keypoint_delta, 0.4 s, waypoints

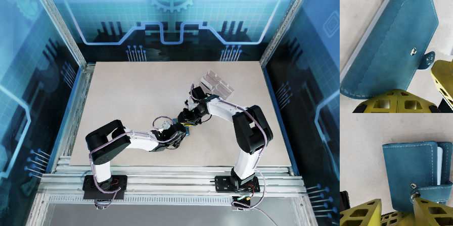R 56 895 450, -55 84 -2, 83 55 3, 32. L 60 922 404, 48 71 51, 46 -70 54, 0. Camera 953, -1 87 50, 100 1 0

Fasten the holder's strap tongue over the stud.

R502513499506505500499499500 L493520495491513492490511491
